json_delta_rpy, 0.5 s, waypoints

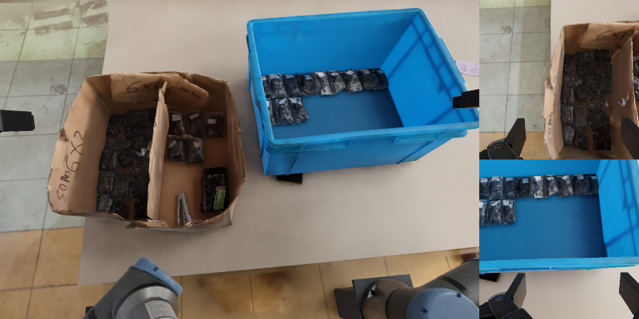R 375 -410 414, 45 -1 -89, -1 -100 1, 87. L 372 407 433, 49 1 -87, -1 -100 -2, 88. Camera 118 73 836, 38 -7 -92, -9 -99 4

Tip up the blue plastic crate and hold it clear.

{"right": {"position": {"x": -0.3, "y": 38.4, "z": -34.8}, "rotation": {"roll": 0.2, "pitch": 2.5, "yaw": -1.6}}}
